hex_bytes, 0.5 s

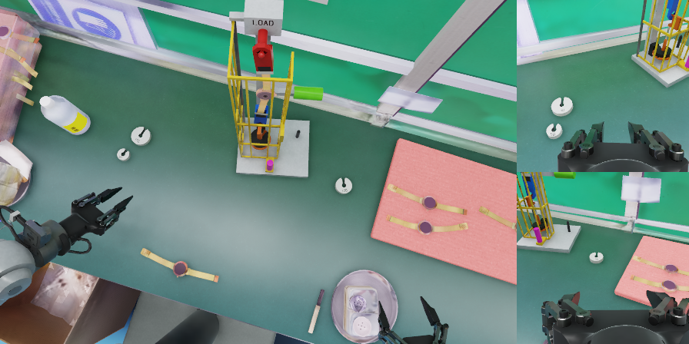R 301 810 -85, -8 57 82, 99 -1 10, 89. L -318 844 151, 45 65 61, 81 -1 -59, 35. Camera 997, 0 97 24, 100 0 0

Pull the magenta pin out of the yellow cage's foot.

8008008008008008000008F29AC9B47A87AB8529D8
